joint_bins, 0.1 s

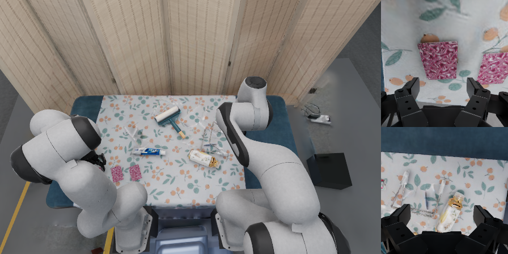R joints -1 -40 1 -153 0 112 45, 332 -251 302, -1 -1 -100, -100 0 1, 85. L joints 32 10 4 -146 12 125 -33, 233 460 51, -51 -15 -84, 26 -97 2, 65. Camera -136 -12 1177, 49 -3 -87, -3 -100 1

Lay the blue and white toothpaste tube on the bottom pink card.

128 128 128 128 128 128 128 255 123 116 123 122 129 126 139 196
